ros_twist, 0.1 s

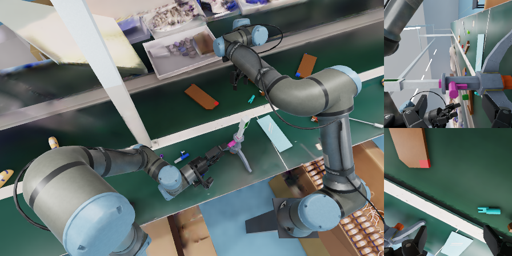R 627 -206 107, -48 -9 -87, 63 -72 -28, 88. L 267 -92 149, 57 -82 0, 1 1 -100, 88. Camera -80 39 1008, 46 1 -89, -1 -100 -2

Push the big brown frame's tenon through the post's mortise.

right_twist: {linear: {x: 0.130, y: -0.066, z: 0.012}, angular: {x: 0.17, y: -0.37, z: -0.03}}
right_gripper: {position: 0.087}
left_twist: {linear: {x: 0.000, y: 0.000, z: 0.000}, angular: {x: 0.00, y: 0.00, z: 0.00}}
left_gripper: {position: 0.087}
